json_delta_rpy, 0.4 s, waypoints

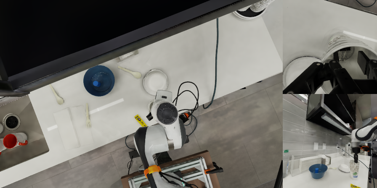R 481 -41 121, 0 0 -100, -36 93 0, 37. Camera 547 25 1013, 4 -1 -100, -28 -96 0

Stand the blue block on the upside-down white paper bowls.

{"arm": {"position": {"x": 9.7, "y": 11.2, "z": 60.6}, "rotation": {"roll": 0.0, "pitch": 0.0, "yaw": 0.4}, "grip": 0.62}}
